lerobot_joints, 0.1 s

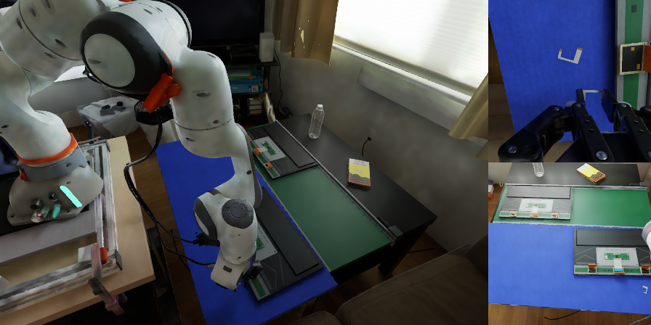R joints -32 63 -3 -116 42 177 19, 358 -324 79, -1 1 -100, 100 -8 -1, 27. Camera 236 -642 856, 30 69 -66, 92 -40 0
{"j1.pos": -32.3, "j2.pos": 62.6, "j3.pos": -2.7, "j4.pos": -115.8, "j5.pos": 41.6, "j6.pos": 176.7, "j7.pos": 18.7, "grip.pos": 31}

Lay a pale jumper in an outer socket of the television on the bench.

{"j1.pos": -33.2, "j2.pos": 60.6, "j3.pos": -1.5, "j4.pos": -118.1, "j5.pos": 35.5, "j6.pos": 178.3, "j7.pos": 9.5, "grip.pos": 0}
